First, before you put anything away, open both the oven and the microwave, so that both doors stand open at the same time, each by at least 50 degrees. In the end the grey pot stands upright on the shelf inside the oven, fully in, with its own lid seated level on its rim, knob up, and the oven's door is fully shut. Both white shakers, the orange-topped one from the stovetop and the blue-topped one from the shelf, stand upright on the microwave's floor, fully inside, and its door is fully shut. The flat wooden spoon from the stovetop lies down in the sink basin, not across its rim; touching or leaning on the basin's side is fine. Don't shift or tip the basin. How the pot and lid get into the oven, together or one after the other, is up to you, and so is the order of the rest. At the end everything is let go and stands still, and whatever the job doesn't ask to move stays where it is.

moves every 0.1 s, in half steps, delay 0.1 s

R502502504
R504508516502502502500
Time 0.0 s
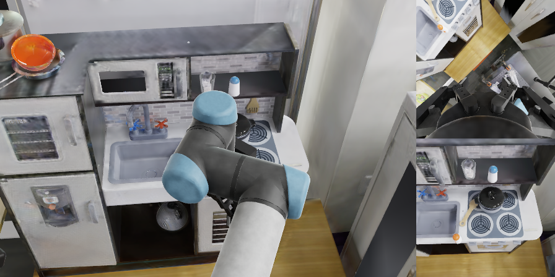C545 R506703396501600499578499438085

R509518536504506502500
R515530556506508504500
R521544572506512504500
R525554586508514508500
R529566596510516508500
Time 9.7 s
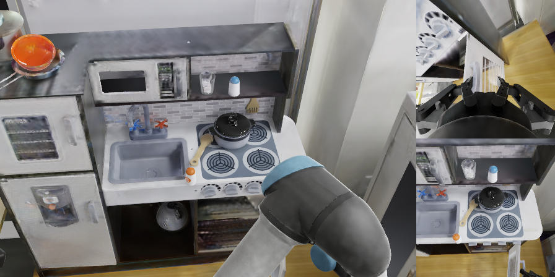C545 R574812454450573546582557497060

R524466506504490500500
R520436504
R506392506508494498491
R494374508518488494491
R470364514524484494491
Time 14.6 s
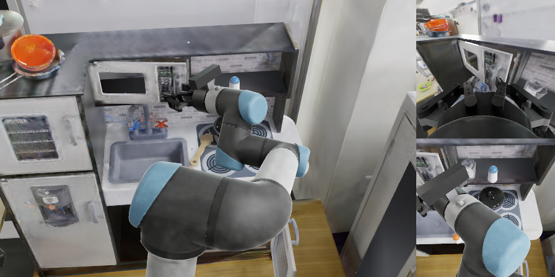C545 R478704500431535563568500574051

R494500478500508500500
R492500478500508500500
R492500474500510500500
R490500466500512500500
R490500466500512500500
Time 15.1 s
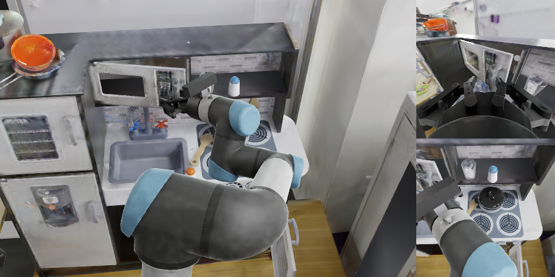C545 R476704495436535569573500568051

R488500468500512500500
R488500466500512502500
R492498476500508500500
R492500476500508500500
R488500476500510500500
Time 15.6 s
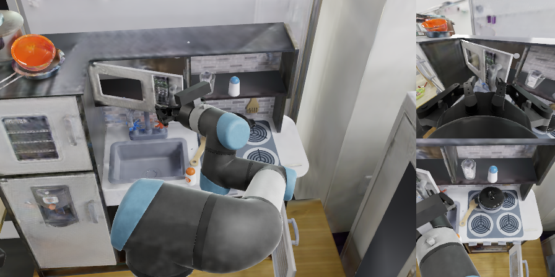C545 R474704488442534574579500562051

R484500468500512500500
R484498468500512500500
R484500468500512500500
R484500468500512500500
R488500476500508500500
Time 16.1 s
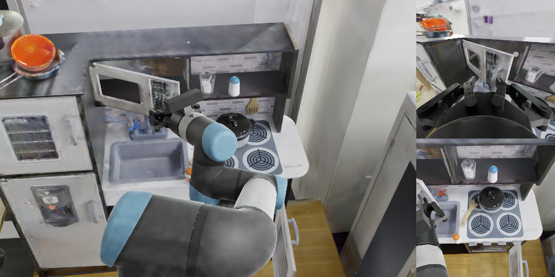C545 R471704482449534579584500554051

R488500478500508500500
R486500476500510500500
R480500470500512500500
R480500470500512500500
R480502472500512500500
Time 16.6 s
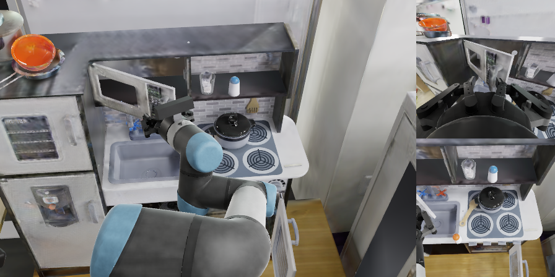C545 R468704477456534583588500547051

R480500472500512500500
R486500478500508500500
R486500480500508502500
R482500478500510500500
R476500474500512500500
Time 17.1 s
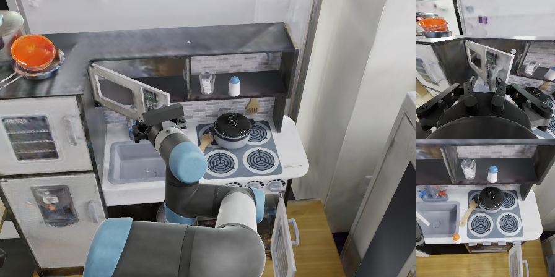C545 R464704472462534586592500540051

R476500474500512500500
R478502474500512500500
R478500474500512500500
R484500480500508500500
R482500482500508500500
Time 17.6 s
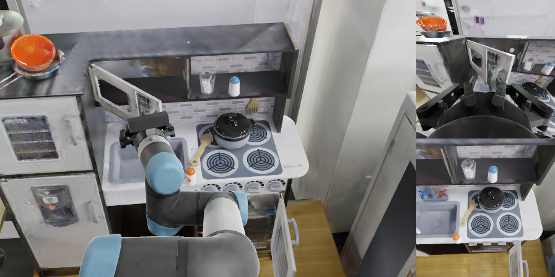C545 R459704467471534589595500531051

R480502482500510500500
R474502476500512500500
R474500478500512500500
R474500478500512500500
R474500478500512500500
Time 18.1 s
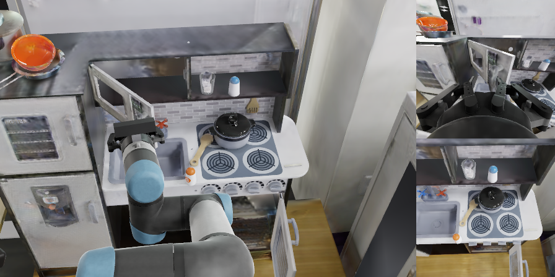C545 R454704463478534591597500523051

R482502484500508500500
R480502486500508500500
R478502486500510500500
R470502484498512500500
R472502484498512500500
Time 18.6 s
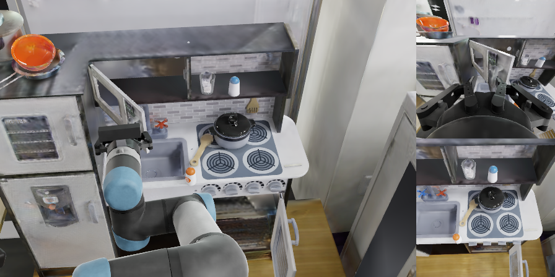C545 R449704459485534593599500516051

R472502486500512500500
R472504484500512500500
R478504490500508500500
R494484468
R509466446
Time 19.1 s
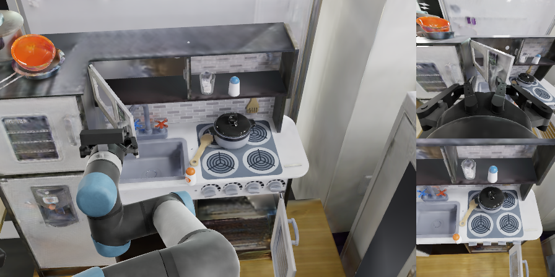C545 R443703456493534594600500507051

R519440414500500500509
R523432402500500500509
R545430433500484500509
R564438475498466500500
R580442507500454500500
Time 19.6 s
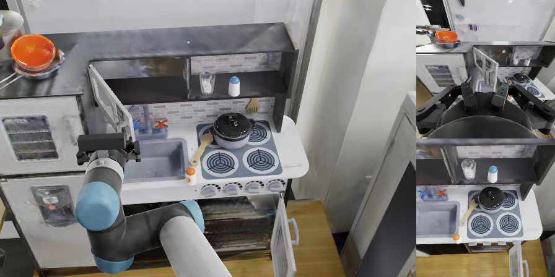C545 R449690440488534593599500513060

R578442507500454500500
R552466503500472500500
R524486502500488500500
hold
hold
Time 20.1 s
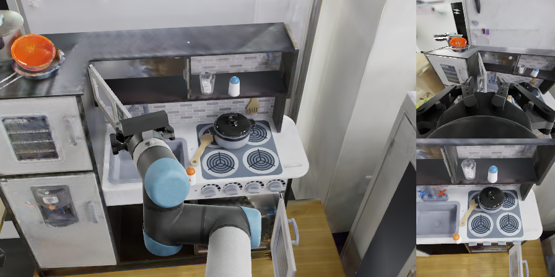C545 R461681441466534588593500536060

R502504500
R502504500
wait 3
R504508508
R512530528
R525562556
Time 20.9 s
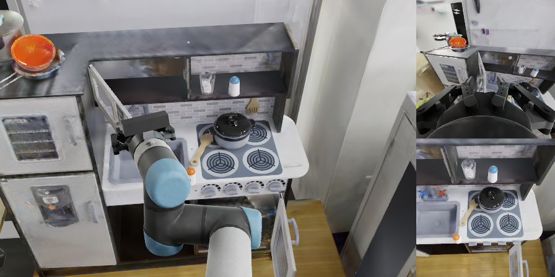C545 R461682442466534588593500536060

R539596579498500500500
R555626591
R567650593498498498500
R577670585
R581682569
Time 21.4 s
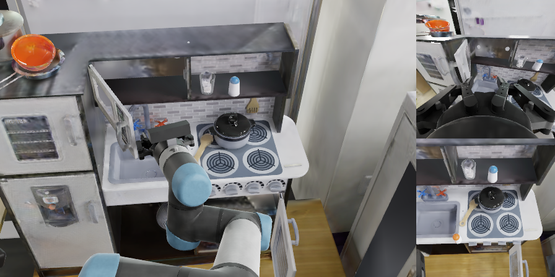C545 R472707460466535587593500536060

R583688549
R578684527
R572670509500498502500
R560650493
R546624485
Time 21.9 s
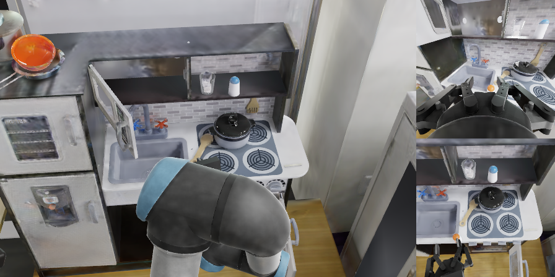C545 R490747468465535587593500537060

R532594482
R520558488
R508526494
R502508498
hold
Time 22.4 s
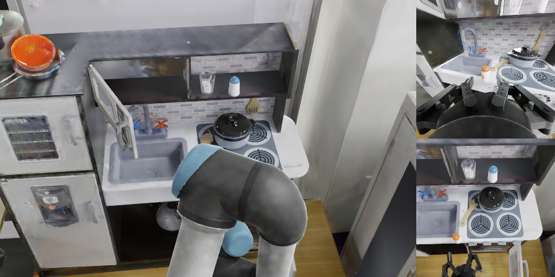C545 R495762466465534587593500537060

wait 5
R490512534
R467536592
R454546617
R465532577
R486510524
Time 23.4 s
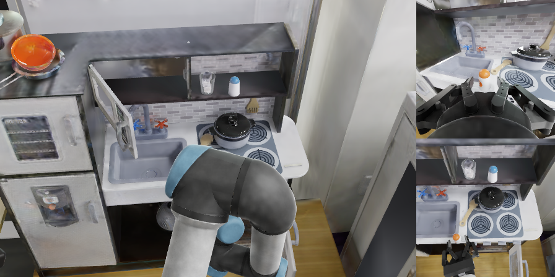C545 R490768479465534587593500537060

hold
hold
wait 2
R500500500500500500460
R498500500500500500460
R498500500500500500460
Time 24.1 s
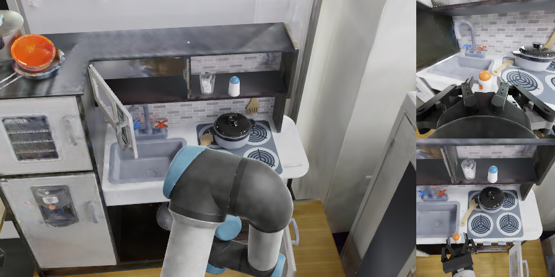C545 R489769481465535587593500537052

R500500500500500500460
R502500500500500500470
R500500500500500500470
R502488494500500500470
R506476488
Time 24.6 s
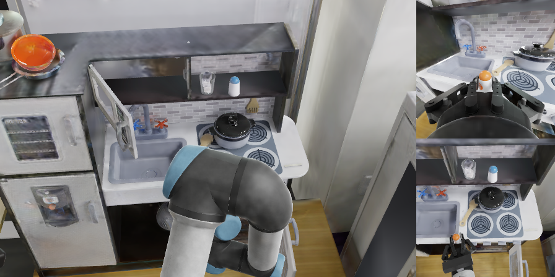C545 R489769481465535587593500537030

R498434482
R488402478
R470380498
R458386521
R449392547
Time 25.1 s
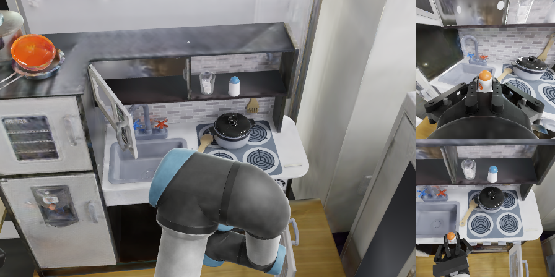C545 R486752479465535587593500537030

R445396553
R445398561
R445400563
R449398563
R451398561
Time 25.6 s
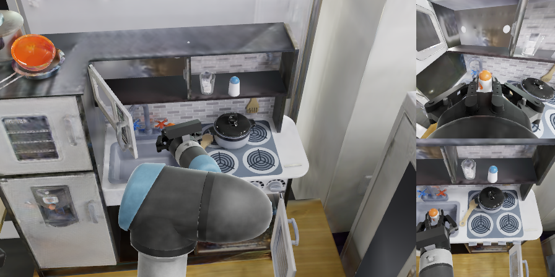C545 R475730492465535587593500537030

R455392559
R459388557
R474424534
R488464512
R498494498
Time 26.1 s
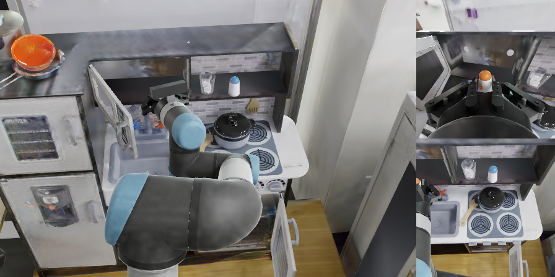C545 R466710503465535587593500537030

R498494498
R498494498
R498496498
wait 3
R492502514
R469510554
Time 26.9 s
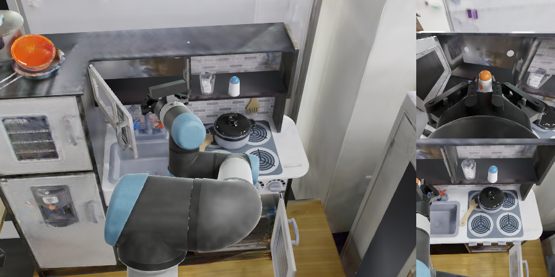C545 R466710503465535587593500537030

R437522603
R412536629
R408544621
R431538583
R467524538
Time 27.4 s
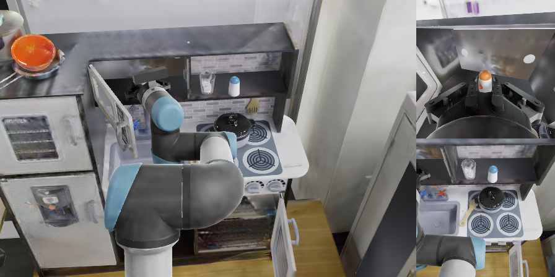C545 R451714525465534587593500537030

R492512510
R500508502
R500506502
R500506502
R500506502
R500506502
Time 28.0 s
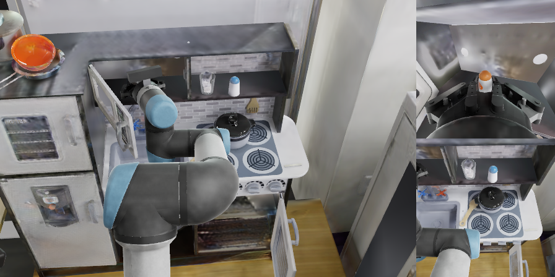C545 R448716528465534587593500537030

R500504502
hold
hold
hold
R500502500500500500522
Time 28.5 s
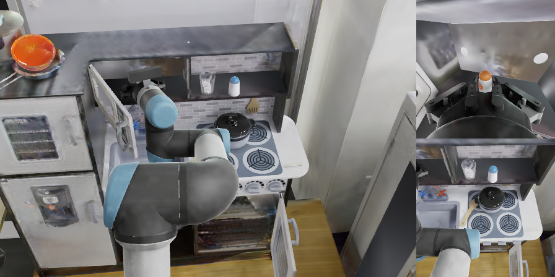C545 R448716528465535587593500537030

R500502500500500500522
R500502500500500500522
R500500500500500500515
R514476468
R525450438
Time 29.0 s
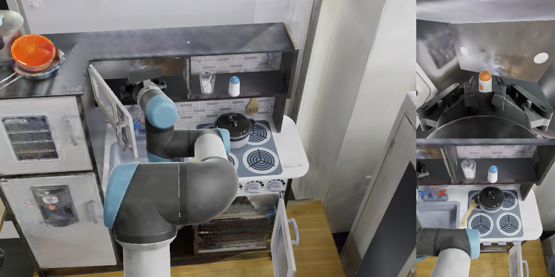C545 R448717527465535587593500537051

R545426411500500500509
R555418411502500500509
R575416417502500500509
R587416427
R561446457
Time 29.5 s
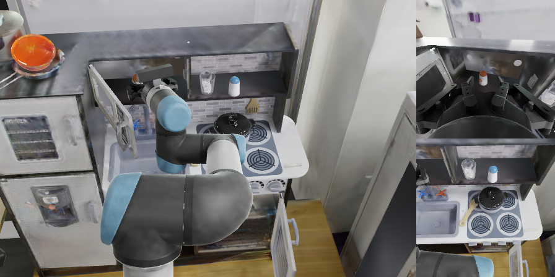C545 R459702510465534587593500538060

R530472480
R502496498
R502496498
R502496498
R502496498
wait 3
R536508507500504500500
R624530524500512500500
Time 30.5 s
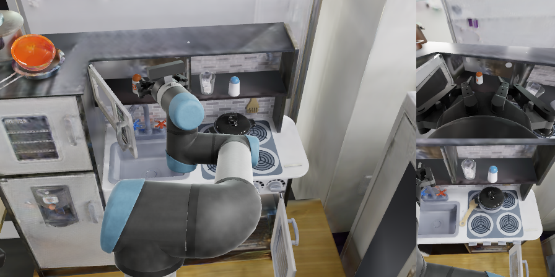C545 R465697506465534587593500537060

R733556537500524500500
R802574530500530500500
R706552515498520500500
R678546499498518500500
R624536494498512500500
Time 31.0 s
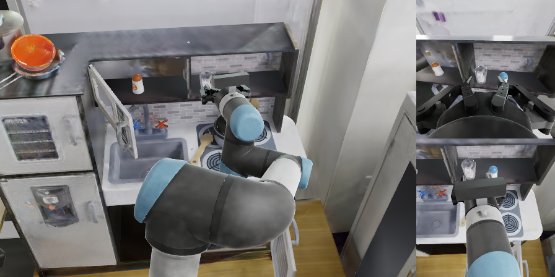C545 R511707511479534592597500522060

R606530495500510500500
R528512500
R500506502
R500506502
R500506502
R500504502
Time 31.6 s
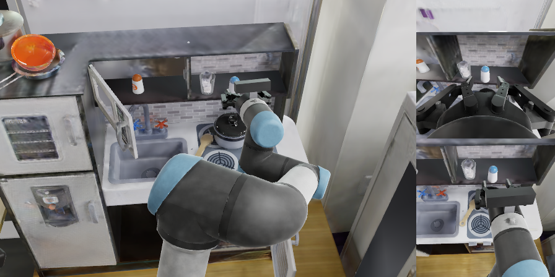C545 R525710510483534592598500518060

hold
hold
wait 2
R494512534
R483536596
R476548622
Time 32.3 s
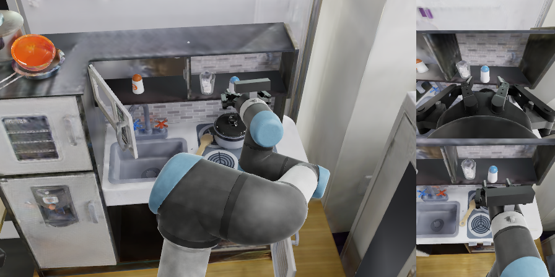C545 R525712514483534592598500518060

R481534580
R492514524
hold
hold
hold
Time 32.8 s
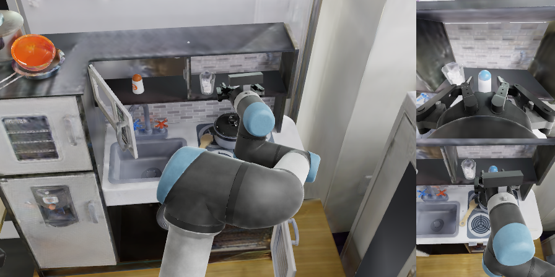C545 R522717527483534592598500518060

R498500500500500500460
R498500500500500500460
R498500500500500500460
R500500500500500500460
R500500500500500500470
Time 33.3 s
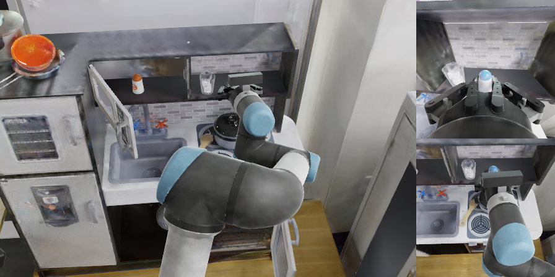C545 R522717527483534592598500518030

R500500500500500500470
R502488494500500500470
R502476488
R507448448
R511432416
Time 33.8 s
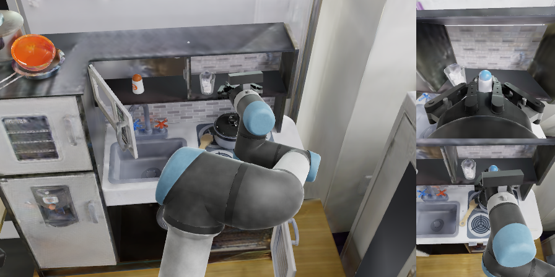C545 R522715525483535592598500518030

R510416390
R504416392
R501444430
R502474468
R504496498
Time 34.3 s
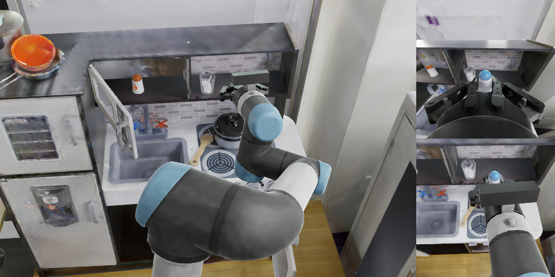C545 R523700506483535592598500518030

R504496498
R502496500
R502496500
R502496500
R502496500
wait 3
R474502506
R410510517
R330520528498498500490
R276528527
R278528513
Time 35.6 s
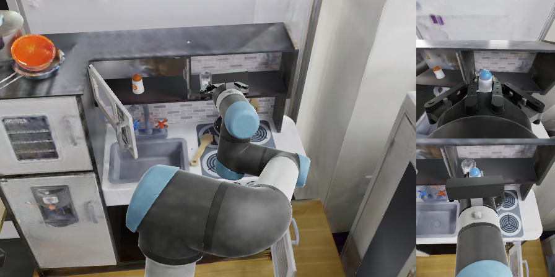C545 R505701509483535592598500518030

R336522502502500500490
R420512499
R478508500
R498506502
R498506502
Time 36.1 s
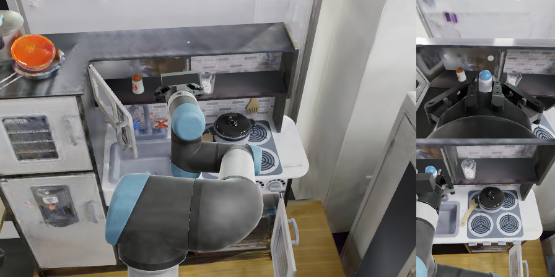C545 R479704509483534593598499518030

R498506502
R498508500
R498506500
R498506500
R498504500
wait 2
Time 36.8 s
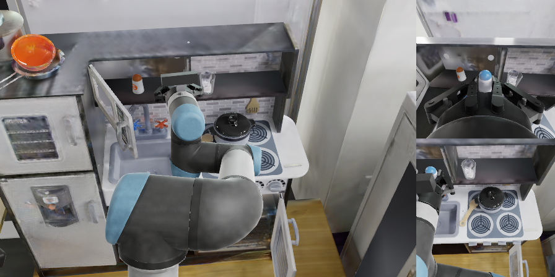C545 R479704510483534592598500518030

R484514526
R451544583
R416576629
R416576617
R451544561
R486512516
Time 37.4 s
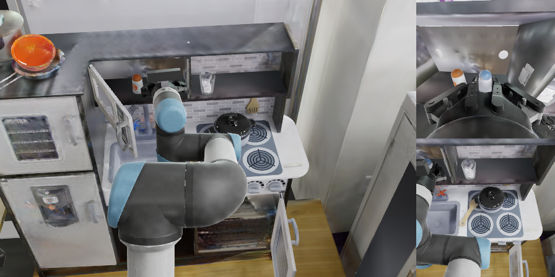C545 R466716528483534592598500518030

hold
hold
hold
R500498500500498500521
R500498500500498500521
R500498500500500500521
